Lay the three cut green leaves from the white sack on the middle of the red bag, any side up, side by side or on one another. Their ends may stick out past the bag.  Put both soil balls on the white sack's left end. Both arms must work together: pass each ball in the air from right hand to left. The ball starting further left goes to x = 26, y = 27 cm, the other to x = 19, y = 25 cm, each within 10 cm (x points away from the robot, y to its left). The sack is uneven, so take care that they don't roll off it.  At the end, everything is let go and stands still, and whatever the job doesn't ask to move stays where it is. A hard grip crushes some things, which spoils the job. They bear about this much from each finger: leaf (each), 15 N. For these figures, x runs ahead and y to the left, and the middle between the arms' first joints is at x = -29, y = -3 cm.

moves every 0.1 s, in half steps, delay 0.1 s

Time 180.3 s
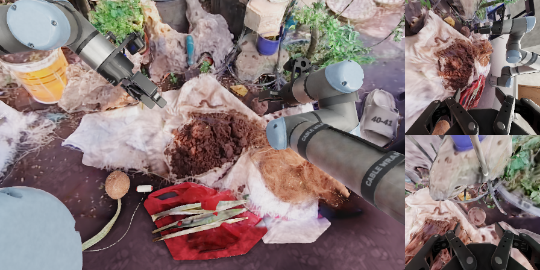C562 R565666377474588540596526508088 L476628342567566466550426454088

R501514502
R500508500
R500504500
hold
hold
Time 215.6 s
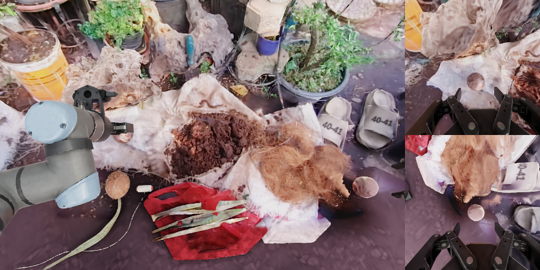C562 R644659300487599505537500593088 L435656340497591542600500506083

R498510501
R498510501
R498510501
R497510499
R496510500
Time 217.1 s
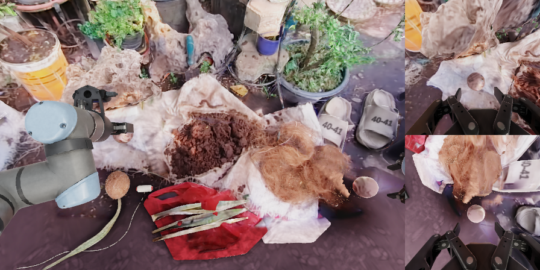C562 R644663301487599505537500593088 L435656340497591542600500506083

R496510500
R496512502
R498512501
R498510501
R497510499
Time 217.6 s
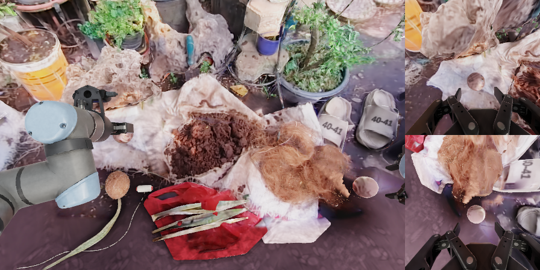C562 R644664301487599505537500593088 L435656340497591542600500506083

R497510499
R496510500
R496510500
R496510500
R496510502
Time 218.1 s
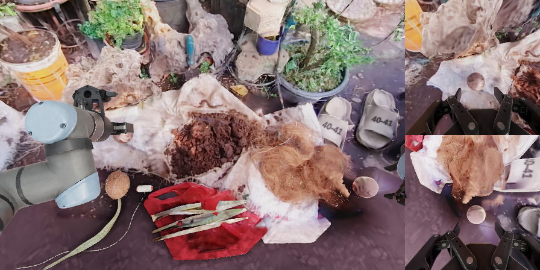C562 R643666301487599505537500593088 L435656340497591542600500506083

R498510501
R498510501
R497510499
R497510499
R496510500
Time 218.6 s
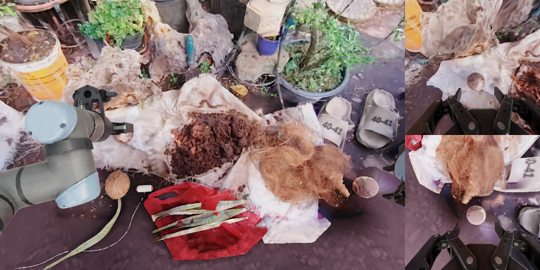C562 R643667301487599505537500593088 L435656340497591542600500506083

R496510500
R496510500
R496510500
R497510499
R498510501
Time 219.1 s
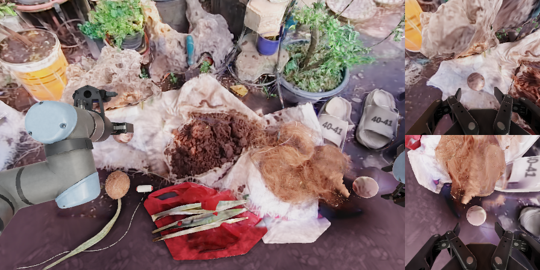C562 R643668301487599505537500593088 L435656340497591542600500506083

R498510501
R498510501
R496510500
R496510500
R496510500
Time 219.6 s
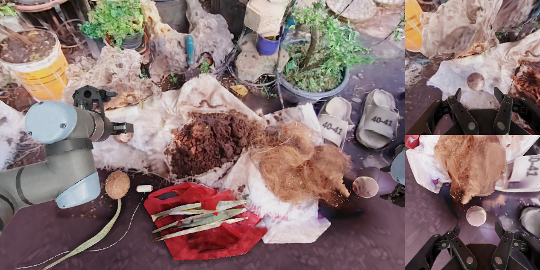C562 R643669301487599505537500593088 L435656340497591542600500506083

R496510500
R496510500
R497510499
R497510499
R497512499
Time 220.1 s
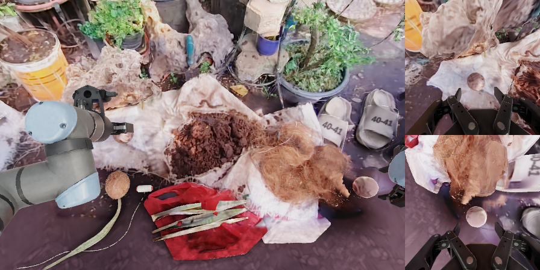C562 R643670301487599505537500593088 L435656340497591542600500506083

R498510501
R496510502
R496510502
R496510500
R496510500
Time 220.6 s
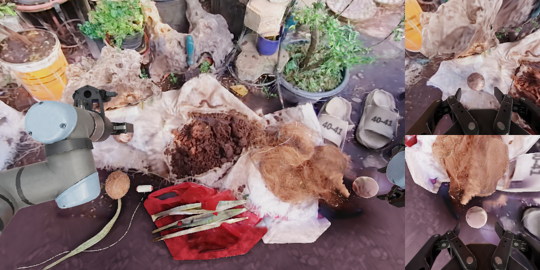C562 R643672301487599505537500593088 L435656340497591542600500506083

R496510500
R497510499
R497510499
R497510499
R497510499
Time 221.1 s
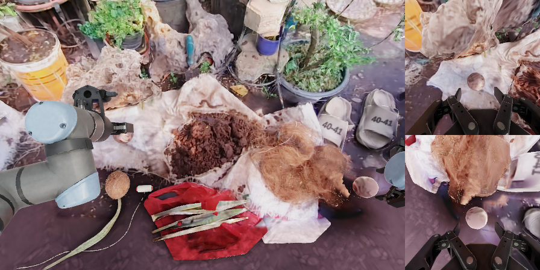C562 R643673301487599505537500593088 L435656340497591542600500506083

R496510500
R496510500
R496510500
R496510500
R497510499
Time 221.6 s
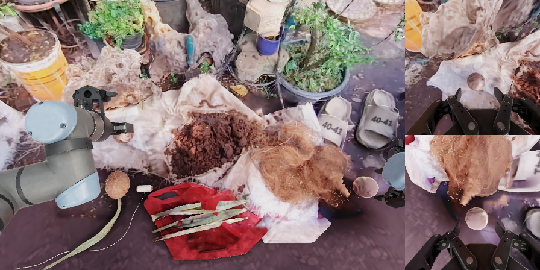C562 R642674301487599505537500593088 L435656340497591542600500506083

R498510501
R498510501
R496510502
R496510500
R496510500
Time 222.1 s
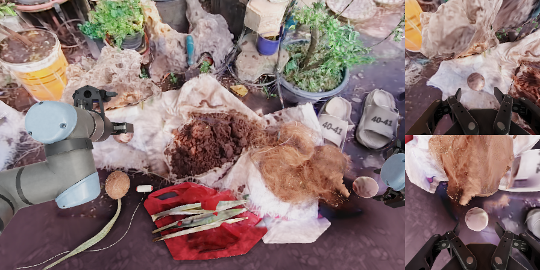C562 R642675301487599505537500593088 L435656340497591542600500506083

R496510500
R497510499
R497510499
R497510499
R497510499
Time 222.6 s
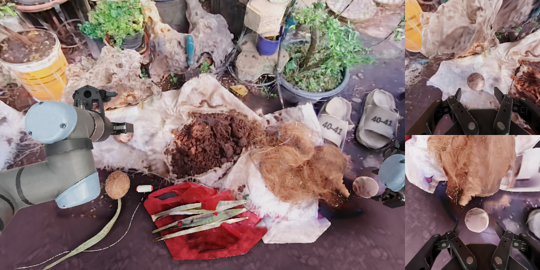C562 R642677301487599505537500593088 L435656340497591542600500506083

R496510500
R496510500
R496510500
R496510500
R497510499
